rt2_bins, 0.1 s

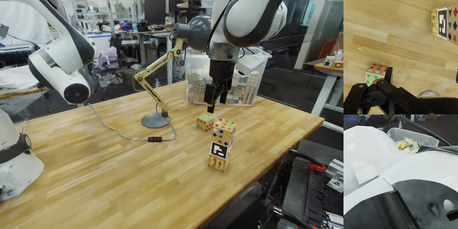R 452 -24 175, -1 0 -100, 1 100 0, 88. Camera 241 478 452, 56 -66 -50, -77 -63 -2

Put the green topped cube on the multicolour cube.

0 133 121 123 129 128 125 0
